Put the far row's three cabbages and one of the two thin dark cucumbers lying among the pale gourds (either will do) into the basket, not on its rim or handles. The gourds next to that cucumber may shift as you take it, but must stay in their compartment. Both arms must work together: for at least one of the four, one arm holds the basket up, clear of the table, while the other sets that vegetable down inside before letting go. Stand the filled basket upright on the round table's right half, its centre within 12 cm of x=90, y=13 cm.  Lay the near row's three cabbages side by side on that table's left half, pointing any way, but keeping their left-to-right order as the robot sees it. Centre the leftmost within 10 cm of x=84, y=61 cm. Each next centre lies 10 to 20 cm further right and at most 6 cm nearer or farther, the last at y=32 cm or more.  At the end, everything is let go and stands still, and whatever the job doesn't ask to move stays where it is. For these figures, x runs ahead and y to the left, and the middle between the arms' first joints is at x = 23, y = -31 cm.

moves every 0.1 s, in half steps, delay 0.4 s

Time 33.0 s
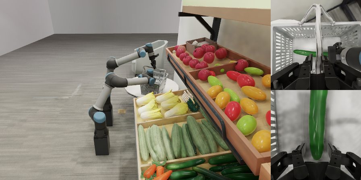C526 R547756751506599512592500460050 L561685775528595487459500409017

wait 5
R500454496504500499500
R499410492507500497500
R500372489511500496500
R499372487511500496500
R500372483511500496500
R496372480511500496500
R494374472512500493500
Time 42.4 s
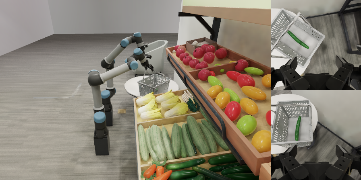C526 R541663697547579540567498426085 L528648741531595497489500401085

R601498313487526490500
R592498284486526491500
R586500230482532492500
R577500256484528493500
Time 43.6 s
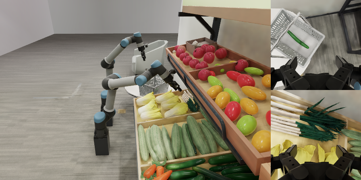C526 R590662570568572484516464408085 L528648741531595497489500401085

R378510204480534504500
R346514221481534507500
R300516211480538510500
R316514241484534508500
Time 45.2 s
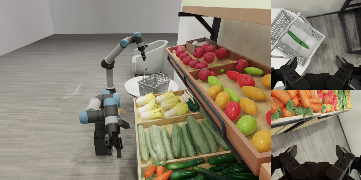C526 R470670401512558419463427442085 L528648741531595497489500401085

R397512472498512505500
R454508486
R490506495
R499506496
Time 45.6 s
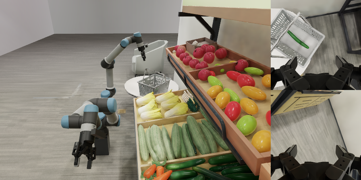C526 R438672390498555417461423450085 L528648741531595497489500401085

R499504498
R499504498
R499504498
R499504498
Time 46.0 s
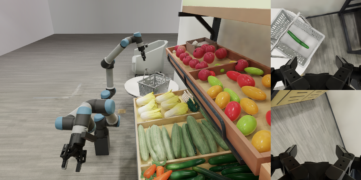C526 R429673387494555416460422452085 L528648741531595497489500401085

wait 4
L503504492
L513510472501498502500
L526520440501496504500
L538530404504494505500
L544544369506492504500
L542552338508490503500
L537560309509490501500
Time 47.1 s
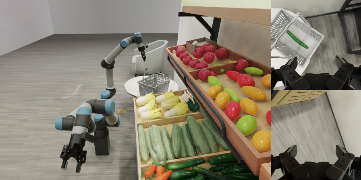C526 R429673387494555417460422452085 L529649738530595497489500401085

L526564286510490498500
L509570265511490496500
L486572254510488494500
L464574248509490490500
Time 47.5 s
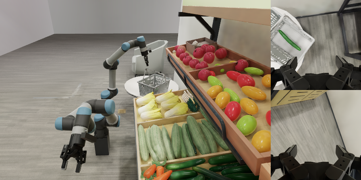C526 R429673387494555417460422452085 L536657714528596502494504400085

L441574248508490486500
L423572257504492483500
L408568274504494481500
L400562298502496482500
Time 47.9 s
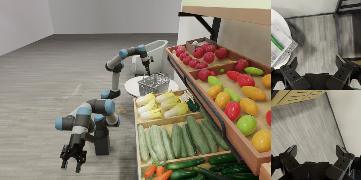C526 R429673387494555417460422452085 L536669673530595510501510401085

L400556326500498483500
L408546358497498486500
L425536396498498488500
L453524435500498494500
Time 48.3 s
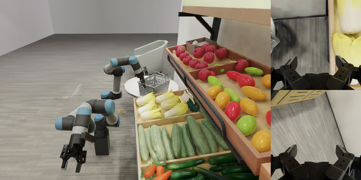C526 R429673387494555417460422452085 L522681631539591515507513401085

L480512471
L496506491
L501504497
L501504497
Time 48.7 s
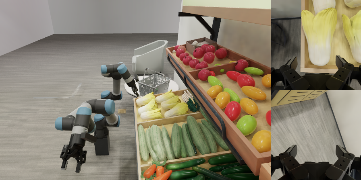C526 R429673387494555417460422452085 L506688607547587514509511401085

hold
hold
hold
hold
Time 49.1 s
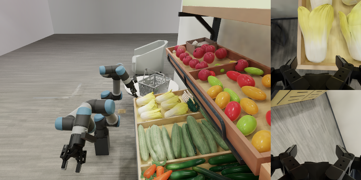C526 R429673387494555417460422452085 L505689605547587515510512401085

hold
L506506498502500499500
L510512498506500500500
L513518499509498501500
L513518501509498501500
L514516503509498501500
L516516502509498501500
L516518502509498501500
L516518502509498501500
L514518503508498499500
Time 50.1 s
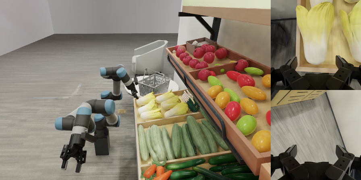C526 R429673387494555417460422452085 L507692604547586519510516402085

L514516503508498499500
L514518503508498499500
L515518505507498502500
L515518505506498500500
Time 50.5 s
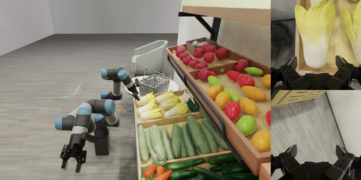C526 R429673387494555417460422452085 L509695604546585524511521403085

L513514506
L511516506
L512518508
L513518510
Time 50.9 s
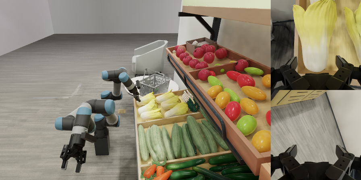C526 R429673387494555417460422452085 L511698605546584528512525404085

L514514509
L513514510
L513512510
L508506510
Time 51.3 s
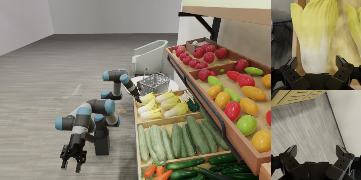C526 R429673387494555417460422452085 L513702605546584529512527404085

L508504510
L507504508
L510508509
L510506509
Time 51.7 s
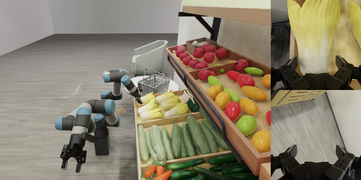C526 R429673387494555417460422452085 L515705606546584529513527404085

L507502508
L505500509
L507500506
L507502508
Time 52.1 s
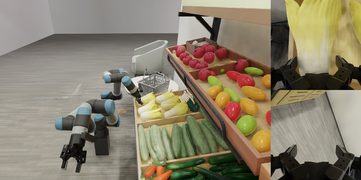C526 R429673387494555417460422452085 L516707607546584529513527404085

L507502506
L507502506
L507500506
L507500506
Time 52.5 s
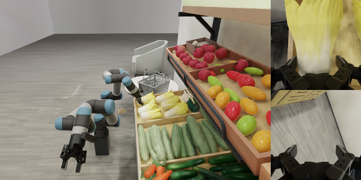C526 R429673387494555417460422452085 L517708607546584529513527404085

L507500506
L507500506
L507500506
L504500505
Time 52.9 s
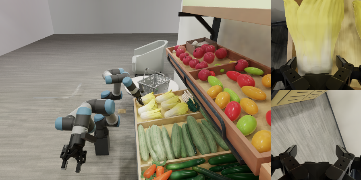C526 R429673387494555417460422452085 L518708608546584529513527404085

L504498505
L505500507
L507500506
L507500506
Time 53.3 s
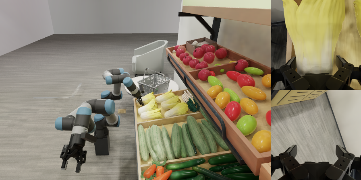C526 R429673387494555417460422452085 L519709608546584529513527404085

L507498506
L504500505
L504500505
L501498504
L501496504
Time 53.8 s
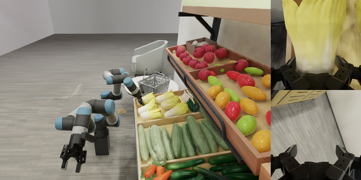C526 R429673387494555417460422452085 L520710608546584529513527404085

L501496504
L501496504
L501496504
L501498504
L501498504
L501496504501500502460
L499494503501500502460
L499494503500500500460
L497498499500500500460
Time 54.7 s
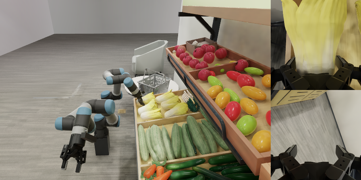C526 R429673387494555417460422452085 L520710608546584529513527404085

L499498498500500500460
L499500498500500500460
L493464498493500498460
L489424498485500499490
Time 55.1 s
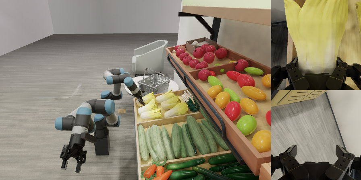C526 R429673387494555417460422452085 L520709609546584529512527404069

L481394505477498501490
L478396515477496502490
L474402534477492502490
L474404544478490504490
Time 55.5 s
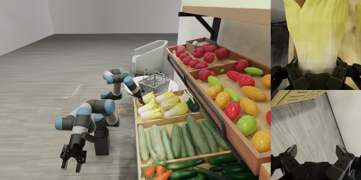C526 R429673387494555417460422452085 L520706609546584528513525404069

L474406555476488505490
L472406556476488505490
L482438537484492504490
L491472516494496500490
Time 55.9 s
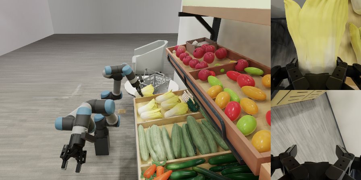C526 R429673387494555417460422452085 L516688612545588517515511402069

hold
hold
hold
hold
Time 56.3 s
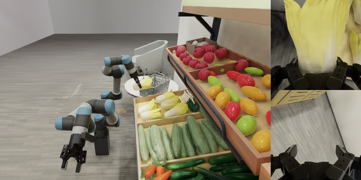C526 R429673387494555417460422452085 L512674620541591509521500402069

L503498503
L522500517
L547502538501502502490
L575504561
L597504585
L615504608503500501490
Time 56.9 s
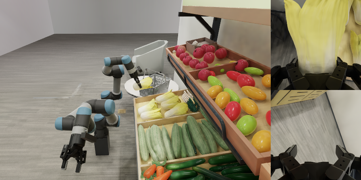C526 R429673387494555417460422452085 L512674621542590510521500402069

L627506633504502500490
L634508658
L636510685504504500490
L634508707506502500490
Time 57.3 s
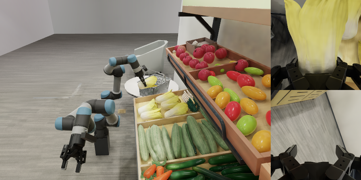C526 R429673387494555417460422452085 L526675632541591510520501402069

L626508730508504499490
L612510750509502496490
L594510770509504496490
L575510780511502496490
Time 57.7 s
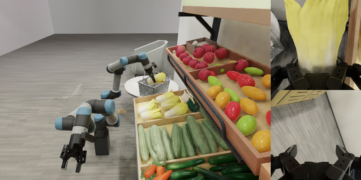C526 R429673387494555417460422452085 L550676661541591511519504402069

L552508789513504495490
L528508792515502494490
L501508789516502496490
L478508781516502498490
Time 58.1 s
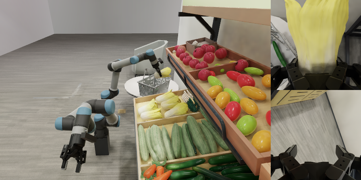C526 R429673387494555417460422452085 L570678706543589516517509402068

L460508767518502497490
L443506750518502497490
L432506728519500499490
L423506704517500500490
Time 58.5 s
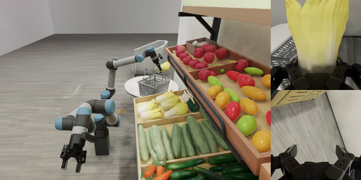C526 R429673387494555417460422452085 L574680758545586523516518403068

L423506676517500500490
L426504647515500501490
L435504615513498501490
L449504584510498503490
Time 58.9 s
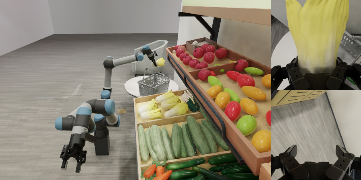C526 R429673387494555417460422452085 L565681802547582532516528405068

L466502552
L485500523
L496500506
hold
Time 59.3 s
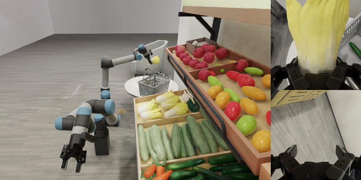C526 R429673387494555417460422452085 L552682828546579540516537408068

hold
hold
L505512518
L520546567498500507490
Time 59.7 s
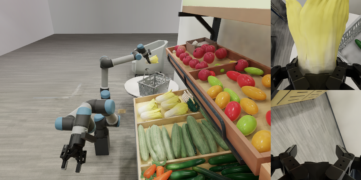C526 R429673387494555417460422452085 L549682832545579541516538409068

L535600641495500515490
L537656715493500522490
L522618661495500515490
L502644688493500516490
L477680722489500515490
L475662701491500514490
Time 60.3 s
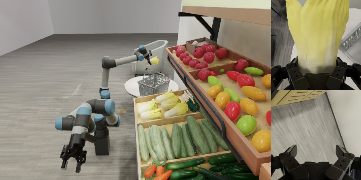C526 R429673387494555417460422452085 L553692847541582540514538408068

L450670691490500513490
L430674684491500510490
L435656663492498507490
L439620618493500505490
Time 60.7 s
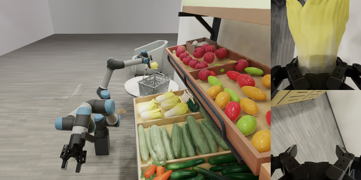C526 R429673387494555417460422452085 L552721885532588535510534407068

L458580574494500502490
L464568563
L489522517
hold
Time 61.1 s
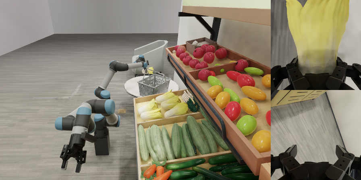C526 R429673387494555417460422452085 L542747913528591531509530405068

hold
hold
hold
hold
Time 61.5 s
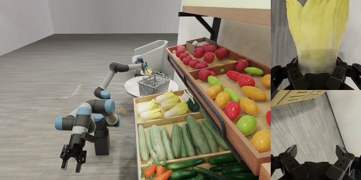C526 R429673387494555417460422452085 L537756922527592529508528404068

hold
L500508500
L500516500
L500522500
L500524500
L499524498
L499524498
L499524498
L499522498
L499516498
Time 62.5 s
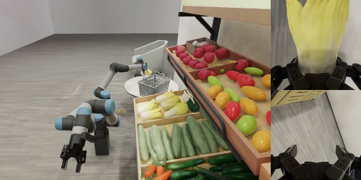C526 R429673387494555417460422452085 L537759922527592529508528404068

L499516498
L499516498
L499516498
L499516498
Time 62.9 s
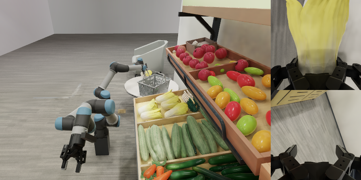C526 R429673387494555417460422452085 L537762922527592529508528404068

L499516498
L499516498
L499512498
L499512498
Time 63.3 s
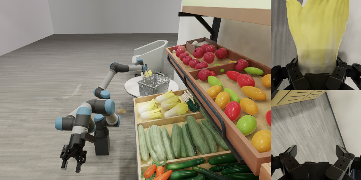C526 R429673387494555417460422452085 L537764922527592529508528404068

L499512496
L499512496
L499512498
L499510498
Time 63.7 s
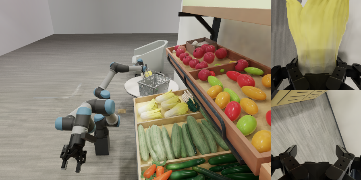C526 R429673387494555417460422452085 L537766922527592529508528404068

L499510498
L499510496
L499512496
L499514496
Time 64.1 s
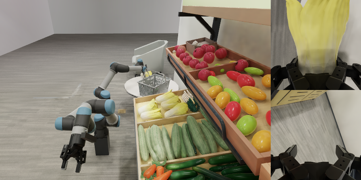C526 R429673387494555417460422452085 L537767922527592529508528404068

L499512498
L499512496
L499514496
L499516496
